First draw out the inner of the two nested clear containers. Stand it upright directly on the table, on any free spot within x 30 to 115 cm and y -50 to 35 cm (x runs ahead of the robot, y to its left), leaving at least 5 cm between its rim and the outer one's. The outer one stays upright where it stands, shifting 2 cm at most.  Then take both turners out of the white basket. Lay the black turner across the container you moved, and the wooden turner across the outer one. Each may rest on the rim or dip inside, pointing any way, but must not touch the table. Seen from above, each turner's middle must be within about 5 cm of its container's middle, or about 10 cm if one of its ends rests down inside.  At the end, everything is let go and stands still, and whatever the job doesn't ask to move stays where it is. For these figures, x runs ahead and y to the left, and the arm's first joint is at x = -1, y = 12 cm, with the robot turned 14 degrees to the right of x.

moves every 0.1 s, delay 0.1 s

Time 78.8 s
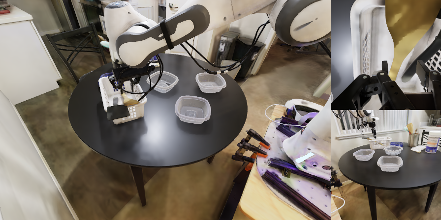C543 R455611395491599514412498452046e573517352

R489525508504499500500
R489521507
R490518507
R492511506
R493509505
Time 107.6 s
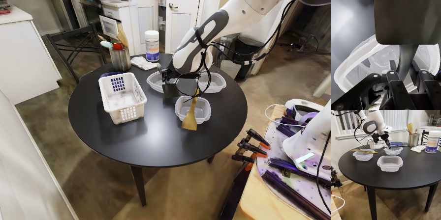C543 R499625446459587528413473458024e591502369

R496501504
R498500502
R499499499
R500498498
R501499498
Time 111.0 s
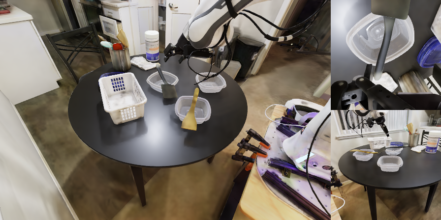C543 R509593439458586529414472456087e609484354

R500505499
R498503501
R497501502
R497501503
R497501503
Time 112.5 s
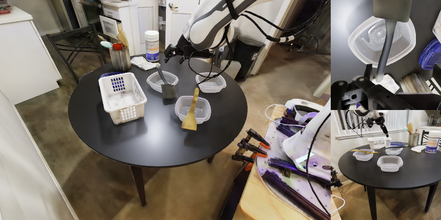C543 R509594439459586529414473457087e609484354

hold
hold
hold
hold
hold
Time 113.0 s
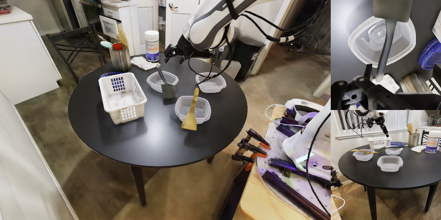C543 R509594439459586529414473457087e609484354

hold
hold
hold
hold
hold
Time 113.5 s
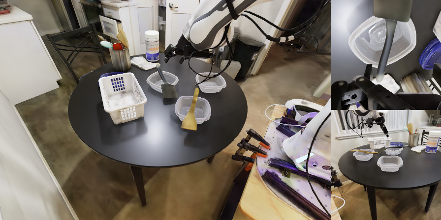C543 R509594439459586529414473457087e609484354

done
